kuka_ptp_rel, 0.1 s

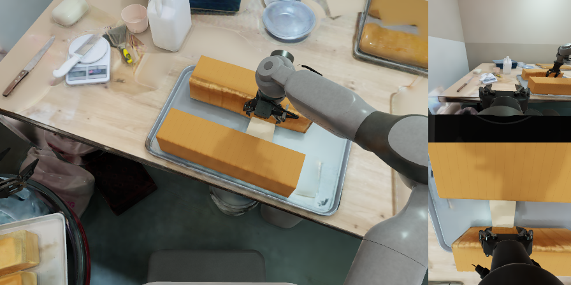R joints 42 60 -94 72 -5 27 -60, 626 -194 52, 18 -7 -98, 32 95 -1, 89. L joints 89 -52 -84 -110 -34 33 53, 420 458 219, 90 -36 -26, -36 -93 3, 89. Camera 115 -34 935, 43 0 -90, 1 -100 0

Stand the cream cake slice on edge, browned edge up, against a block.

R: PTP_REL {A1 0.02, A2 -0.04, A3 0.00, A4 0.06, A5 0.01, A6 -0.01, A7 -0.02}
